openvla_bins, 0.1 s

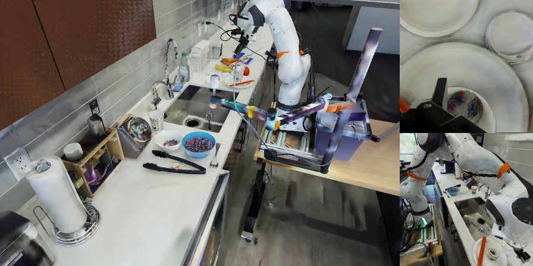R 272 -585 1895, -38 68 62, 41 -48 77, 88. Camera 868, 0 -80 -60

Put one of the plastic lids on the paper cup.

121 130 136 125 139 122 255
